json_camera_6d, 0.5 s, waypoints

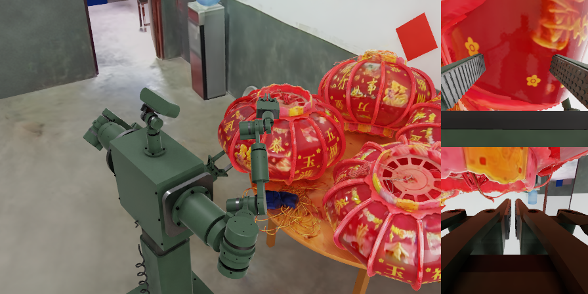R 209 -224 1829, 9 -43 90, -100 -5 8, 5. L 51 45 1992, 79 -61 -9, -53 -59 -61, 84. Base. Head 0 34. Camera 1298, 0 -83 -56
{"right": {"position": [0.209, -0.224, 1.829], "rotation": [-0.010, 0.900, 0.436, -0.996, -0.049, 0.078], "gripper": 0.005}, "left": {"position": [0.051, 0.045, 1.992], "rotation": [-0.323, -0.530, 0.784, -0.528, -0.587, -0.614], "gripper": 0.084}, "base": [0.000, 0.000, 0.000], "head": [0.000, 0.588]}

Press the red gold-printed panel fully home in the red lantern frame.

{"right": {"position": [0.211, -0.225, 1.834], "rotation": [-0.017, 0.900, 0.436, -0.995, -0.057, 0.080], "gripper": 0.006}, "left": {"position": [0.050, 0.045, 1.992], "rotation": [-0.324, -0.531, 0.783, -0.526, -0.587, -0.616], "gripper": 0.085}, "base": [0.000, 0.000, 0.000], "head": [0.001, 0.589]}
